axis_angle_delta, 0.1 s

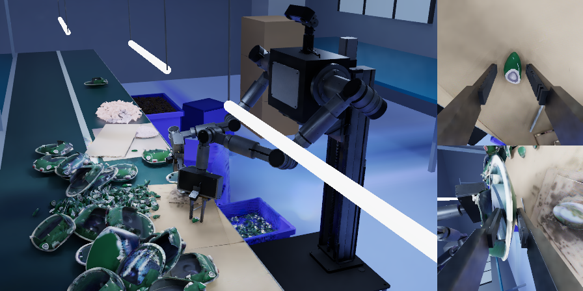R 472 -122 98, 16 94 -29, -4 -29 -96, 20. L 483 107 20, 13 4 -99, 70 -71 6, 37. Camera 947 1614 874, -32 -88 -34, -94 34 0

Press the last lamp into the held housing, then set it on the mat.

right position: -0.1 0.0 0.2; rotation: 0.80 0.30 0.53 0.4; gripper: 0.0
left position: -0.1 0.1 -0.4; rotation: 0.14 0.59 0.79 0.7; gripper: 3.0
